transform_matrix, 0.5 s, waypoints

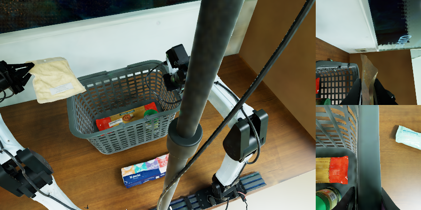R 424 -186 258, 57 0 -82, 1 -100 0, 24. L 514 311 413, 60 -79 -10, -3 -15 99, 12. Camera -110 53 886, 57 -18 -80, -31 -95 0
right matrix: 0.823 0.014 0.568 0.424 0.014 -1.000 0.004 -0.186 0.568 0.005 -0.823 0.258; gripper: 0.024
left matrix: 0.800 -0.031 0.599 0.514 0.589 -0.149 -0.794 0.311 0.114 0.988 -0.101 0.413; gripper: 0.012

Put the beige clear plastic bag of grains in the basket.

right matrix: 0.823 0.012 0.568 0.424 0.013 -1.000 0.003 -0.186 0.568 0.004 -0.823 0.258; gripper: 0.018
left matrix: 0.765 -0.363 0.532 0.494 0.368 -0.431 -0.824 0.203 0.529 0.826 -0.197 0.431; gripper: 0.000
